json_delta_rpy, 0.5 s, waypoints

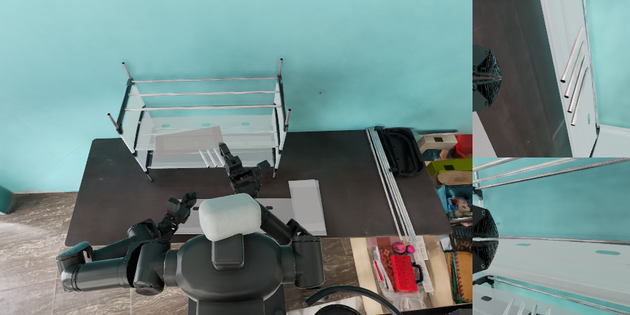R 510 38 354, 90 40 -19, -19 -3 -98, 2. L 389 180 112, 82 -39 -41, -43 -90 0, 0. Camera -129 -34 1360, 50 0 -87, -3 -100 -2

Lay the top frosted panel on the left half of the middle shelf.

{"right": {"position": {"x": 57.5, "y": 77.1, "z": -11.4}, "rotation": {"roll": -0.4, "pitch": 0.3, "yaw": -10.2}, "grip": 0.00}, "left": {"position": {"x": -0.1, "y": -0.3, "z": 0.1}, "rotation": {"roll": 0.0, "pitch": 0.0, "yaw": 0.1}}}
